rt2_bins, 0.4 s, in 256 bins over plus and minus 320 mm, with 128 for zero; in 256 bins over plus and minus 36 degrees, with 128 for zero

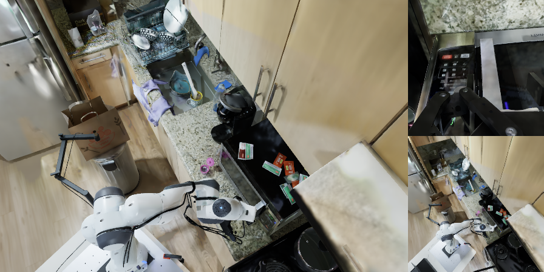R 486 -328 220, 47 -18 -86, 36 93 0, 65. Camera -18 -451 1654, 40 33 -85, 66 -75 2

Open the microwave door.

0 136 125 124 128 128 130 214
